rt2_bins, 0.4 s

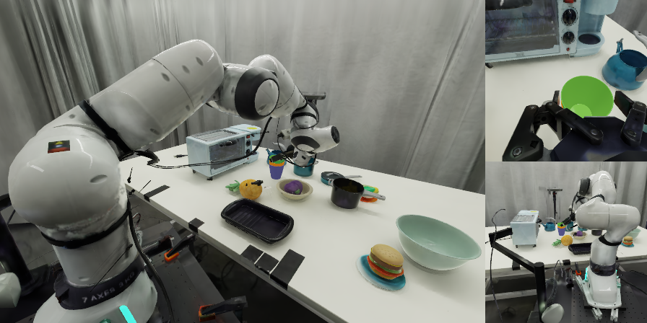R 752 255 105, 3 84 -54, 100 -4 1, 87. Camera 28 -379 468, 58 73 -37, 78 -62 0

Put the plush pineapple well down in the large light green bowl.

0 128 128 128 128 128 128 0
